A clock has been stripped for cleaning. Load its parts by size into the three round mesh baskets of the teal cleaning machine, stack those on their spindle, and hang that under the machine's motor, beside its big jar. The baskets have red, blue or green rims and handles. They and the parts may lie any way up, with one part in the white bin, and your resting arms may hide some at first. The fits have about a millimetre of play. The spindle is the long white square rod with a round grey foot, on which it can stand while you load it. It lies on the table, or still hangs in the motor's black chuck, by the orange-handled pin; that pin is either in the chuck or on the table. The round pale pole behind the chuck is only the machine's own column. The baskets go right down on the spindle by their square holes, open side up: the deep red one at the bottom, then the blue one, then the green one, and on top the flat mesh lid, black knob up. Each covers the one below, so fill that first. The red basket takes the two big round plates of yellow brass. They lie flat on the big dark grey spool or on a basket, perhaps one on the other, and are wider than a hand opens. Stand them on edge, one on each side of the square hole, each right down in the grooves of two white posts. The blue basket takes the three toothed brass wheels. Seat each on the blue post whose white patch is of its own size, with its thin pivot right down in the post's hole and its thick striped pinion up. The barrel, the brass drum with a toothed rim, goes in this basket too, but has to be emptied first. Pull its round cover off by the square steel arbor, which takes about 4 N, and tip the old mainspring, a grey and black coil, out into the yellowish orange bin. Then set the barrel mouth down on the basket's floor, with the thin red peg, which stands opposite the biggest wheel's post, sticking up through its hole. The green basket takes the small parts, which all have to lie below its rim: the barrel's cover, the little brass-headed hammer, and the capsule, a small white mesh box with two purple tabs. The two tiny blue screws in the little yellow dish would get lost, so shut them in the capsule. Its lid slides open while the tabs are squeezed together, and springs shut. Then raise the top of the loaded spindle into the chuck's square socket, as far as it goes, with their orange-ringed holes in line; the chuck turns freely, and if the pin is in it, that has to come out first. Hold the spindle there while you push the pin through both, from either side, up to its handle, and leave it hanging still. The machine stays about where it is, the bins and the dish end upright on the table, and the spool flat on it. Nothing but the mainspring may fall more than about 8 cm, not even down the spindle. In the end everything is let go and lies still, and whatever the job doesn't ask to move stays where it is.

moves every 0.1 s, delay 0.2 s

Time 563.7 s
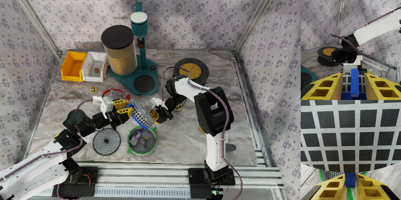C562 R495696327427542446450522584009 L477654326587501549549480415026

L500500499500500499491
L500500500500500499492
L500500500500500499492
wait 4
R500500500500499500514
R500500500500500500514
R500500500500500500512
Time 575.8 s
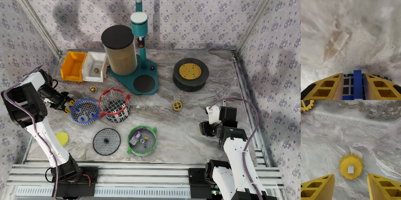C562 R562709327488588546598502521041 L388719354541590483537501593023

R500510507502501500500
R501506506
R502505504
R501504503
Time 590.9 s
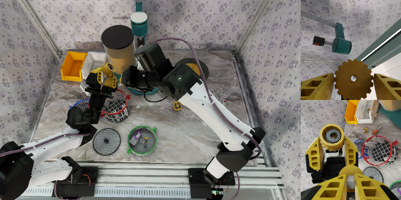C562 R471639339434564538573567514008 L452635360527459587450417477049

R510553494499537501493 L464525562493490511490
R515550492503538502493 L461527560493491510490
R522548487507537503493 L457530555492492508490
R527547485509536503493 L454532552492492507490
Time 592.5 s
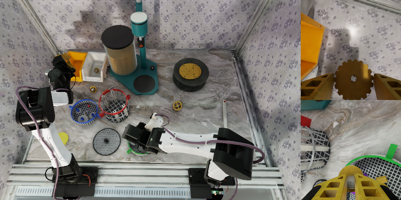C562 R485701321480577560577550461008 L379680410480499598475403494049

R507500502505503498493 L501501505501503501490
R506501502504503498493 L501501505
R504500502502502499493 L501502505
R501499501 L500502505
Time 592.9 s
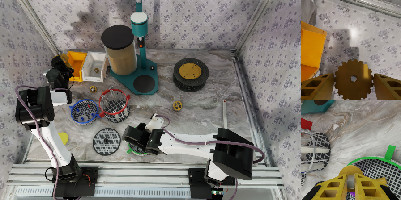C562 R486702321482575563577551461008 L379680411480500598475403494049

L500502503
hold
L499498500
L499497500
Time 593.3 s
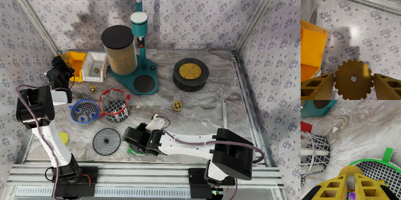C562 R486701321483575564577551461008 L379682412482500598475403495049

L500497500
L500497500
L500497500
L500497500
L500497500
L500497500
L500498500
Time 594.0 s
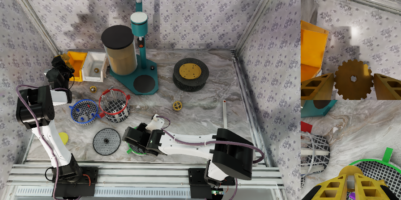C562 R486701321483575564577551461008 L379682412482500598475403495049

hold
hold
hold
hold
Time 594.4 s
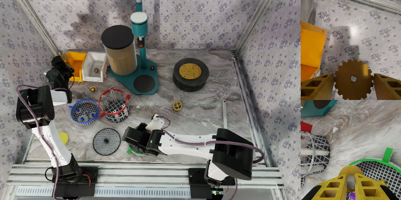C562 R486701321483575564577551461008 L379681412482499598476403494049

R496501501501499501493
R492502502502498503493
R493510502502499503493
R496519501
R499525500
R500525500500499499493
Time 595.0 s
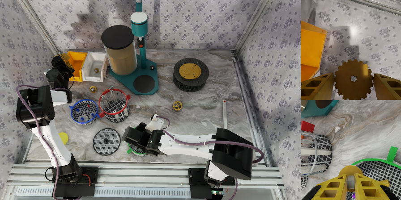C562 R485703322481574565575553461008 L379681412482499598476403494049

R499518500
R498514500501499500493
R499510500
R499508500
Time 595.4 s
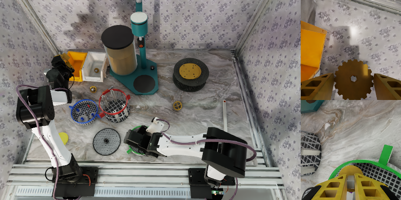C562 R487710321483574564576551461008 L379681412482499598476403494049

R499505500
R499504500
R499504500
R500504500
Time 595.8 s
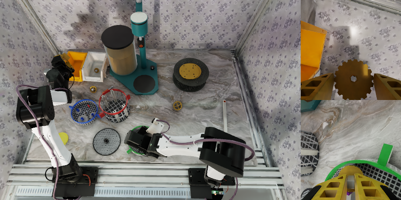C562 R486711321482574565576552461008 L379681412482499598476403494049

R500504500
R500503500
hold
hold
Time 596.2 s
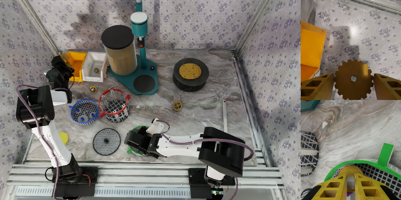C562 R486712321482574565576552461008 L379681412482499598476403494049

hold
R501500500500500499514
R501500500500500499512
R501500500500500499509
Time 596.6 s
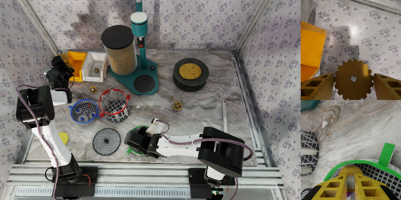C562 R486712321482574565576552462009 L379681412482499598476403494049

hold
hold
hold
hold
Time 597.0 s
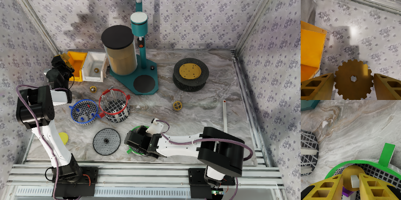C562 R486712321482574565577552462019 L379681412482499598476403494049

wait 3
L502499500497502505490
L505497500494505510490
L505502500489507516490
L505506500485509521490
L503506499482511525490
L501502498482511528490
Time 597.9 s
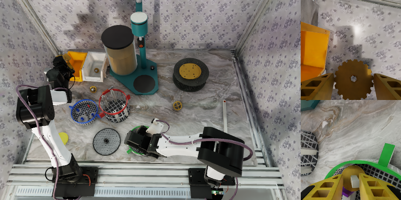C562 R486712321482574565577552462019 L380684413486505599487401503049

L501497497482512530490
L502493496482513531490
L503492495482514531490
L502494494482514531490
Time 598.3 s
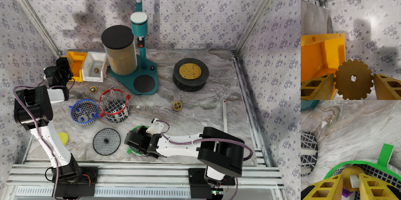C562 R486712321482574565577551462019 L380690413493521597515404522049

L503497494481512532490
L503499493480511532490
L503506493478511532490
L502512492476511531490
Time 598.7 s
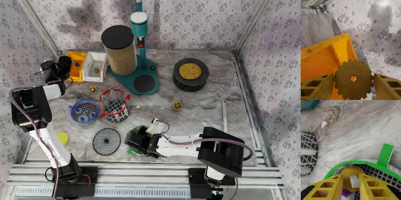C562 R486712321482574565577551462019 L380692414496536593546418534049

L502510491477511532490
L502510490477511532490
L502511491477511531490
L501510492477510530490
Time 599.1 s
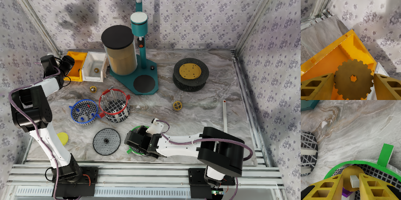C562 R486712321482574565577551462019 L380694415493550586572442539049

L502509494480510526490
L503514494482509522490
L502519492484507515490
L500521492486505510490
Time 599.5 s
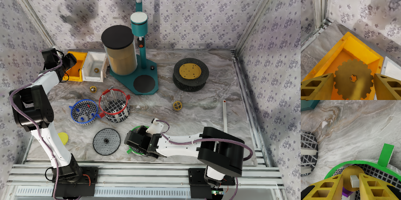C562 R486712321482574565577552462019 L381690417488557581588468535049

L500517491489502506490
L500512492492501503490
L501510492494500502490
L501509493494499501490
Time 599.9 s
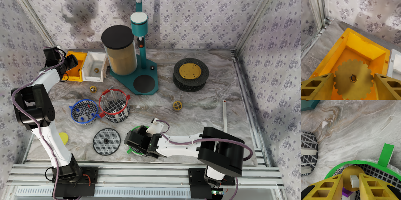C562 R486712321482574565577552462019 L381693416487561578592478533049

L501509493495499500490
L501507494496499500490
L502505496
L502503498
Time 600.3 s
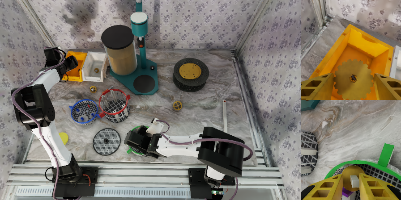C562 R486712321482574565577552462019 L380695415486564576592480534049

L501502499
hold
hold
hold
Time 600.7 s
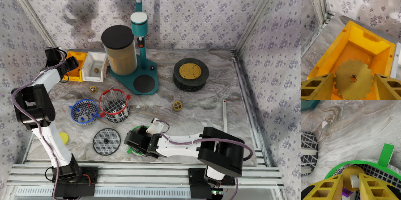C562 R486712321482574565577552462019 L381695415486565575592481534049

R502490499500500499500 L500490498
R504481498499500498500 L501479497501501500490
R505472501 L509477492501506500490
R505465503499500501500 L517473489503511499490
R515469506497499502500 L524466479507516502490
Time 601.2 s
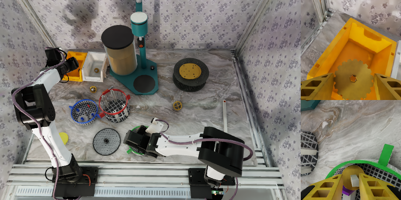C562 R486710321484575564578549462019 L381697414486567573592481534049

R525476507495498502500 L531460468509521504490
R540485519495499503500 L538470451508525506490
R550491526496500504500 L542477444508528507490
R561499531497500502500 L545488436506530507490
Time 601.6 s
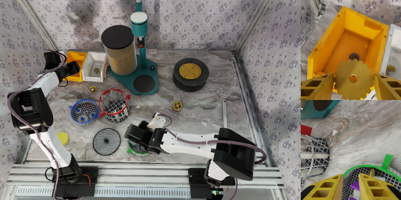C562 R491699325482574564576552461019 L387695403495568573596485522049

R561500534498500503500 L547494434505531507490
R557498537500500504500 L547497432504531506490
R553497539502501505500 L547499430503531505490
R543504535502501503500 L540500440504527506490
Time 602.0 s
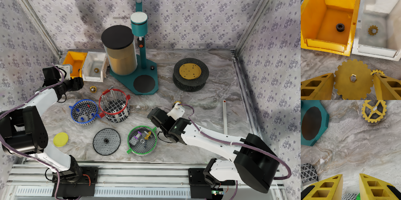C562 R516700338491577563573548451019 L398698378508571570600491497049

R536512532502502501500 L534504447504523506490
R518515521501498501500 L526508463504517505490
R506517513500496501500 L520509475504513503490
R496511506500495503500 L514510488502509500490
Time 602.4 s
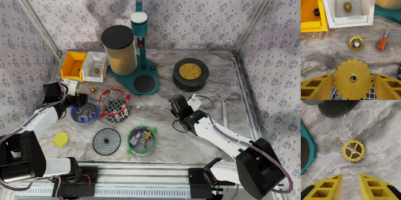C562 R532702348499578563570545445019 L407701361516572568597499477049

R494505504502496505500 L511510495501507498490
R495502504502497506500 L509502500503505497490
R496501503502498506500 L509502500503505497490
R497502502502498505500 L509500499503504496490
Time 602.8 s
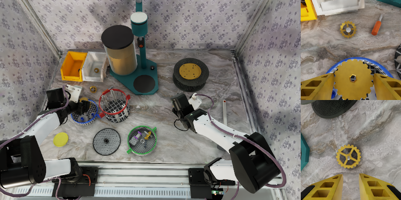C562 R531705349499579562573543446019 L408705358517574565596501473049

R497502502502499505500 L509499499503504496490
R497501502502499504500 L509500499503504496490
R497498503502499504500 L509500499503504496490
R497497503502499503500 L508499499502504497490
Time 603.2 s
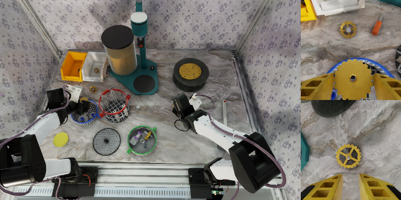C562 R531706349497579562572545447019 L408705358518574565596501472049

R498497501 L505497500502503498490
R499498500 L503497501
L501498500
hold
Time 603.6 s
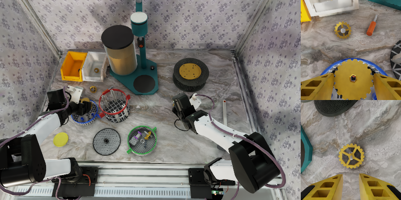C562 R531706349494578563571547448019 L410705358522572566595499469049

hold
hold
hold
hold
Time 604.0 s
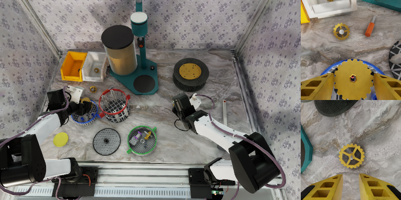C562 R531706349494577563571548448019 L411705358523572566595499469049

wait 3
L499499503502498500490
L497498507505498500490
L496506506504497501490
L496514504502497501490
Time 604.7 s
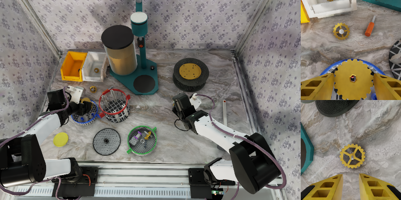C562 R531705349494577563571548448019 L411705358523571566595499468049

L497518501499498500490
L498519500498498499490
L498513501
L499507503
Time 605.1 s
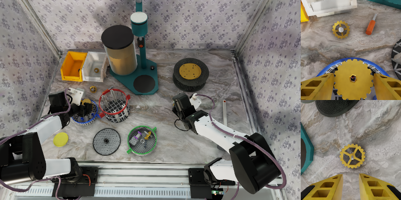C562 R531705349494577563571548448019 L411709357523571567595499468049

L498504503
L498505503
L498505502
L499506501
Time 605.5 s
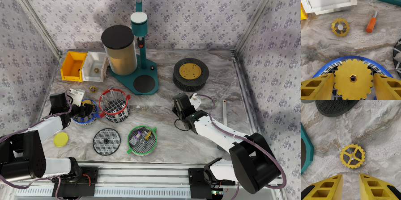C562 R531705349494577563571548448019 L411709357523570568595500468049

L498505501
L498503501
L498501501
hold
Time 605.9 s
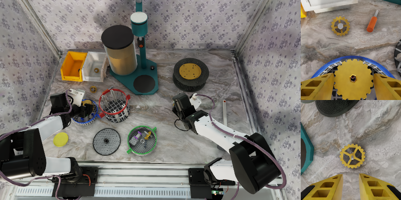C562 R531705349494577563571548448019 L411711358523571567595499469049

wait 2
L499500502
L499499503502500501490
L498502503
L497503503
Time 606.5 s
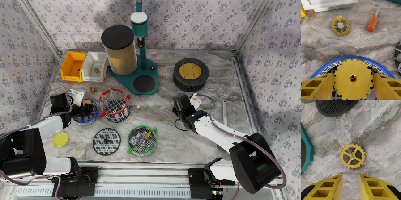C562 R531705349494577563571548448019 L411711358523571567595498470049

L498507501
L499509499
L499510498
L500512496
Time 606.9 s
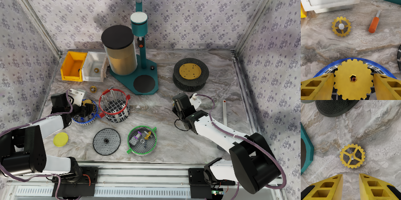C562 R531705349494577563571548448019 L410712359522569569595499469049

L500514494497500500490
L500516492495500500490
L501516490494500499490
L501516489493500499490
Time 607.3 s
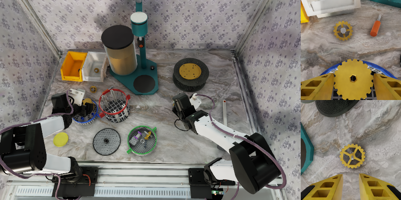C562 R531705349494577563571548448019 L410712361522566571595501469049

L501516488493500499490
L501516488493500499490
L501516488493500499490
L501516488493500499490
L501516488493500499490
L501516488493500499490
L501510487492500499490
L501503487491500499490
L501496487491500499490
L501489488492500499490
L500481493496500500490
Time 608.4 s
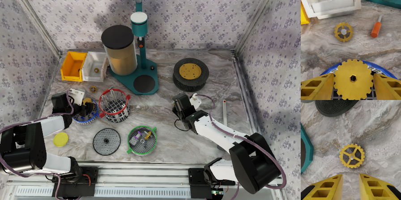C562 R531705349494577563571548448019 L410712360522567570595500469049

L498470502502500501490
L498479505504500501490
L498494503503500501490
L499501501501500501490
